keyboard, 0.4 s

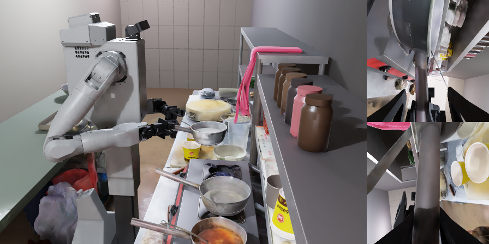R -61 671 1767, 65 16 75, -18 98 -5, 25. L -27 660 1842, 56 16 -81, 19 -98 -6, 51. Camera 953, 0 34 94, 100 0 0

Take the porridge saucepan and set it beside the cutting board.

R> a4 r1 w5 q1 x25 L> a6 r2 s6 k3 e1 j2
